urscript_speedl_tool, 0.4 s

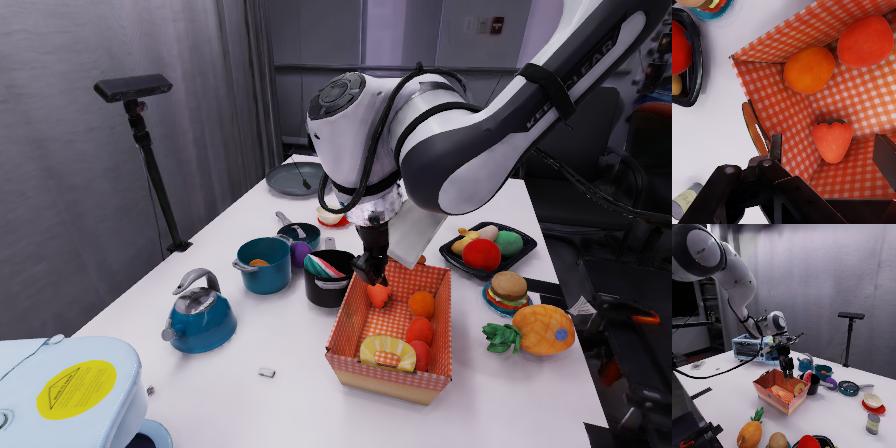R 102 382 499, 30 90 32, -60 44 -67, 68. Camera 525, 0 51 86, 100 0 0

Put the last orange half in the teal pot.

speedl(in_tool([0.009, -0.010, 0.000, 0.03, -0.01, 0.03]), a=5)
rq_move(57)
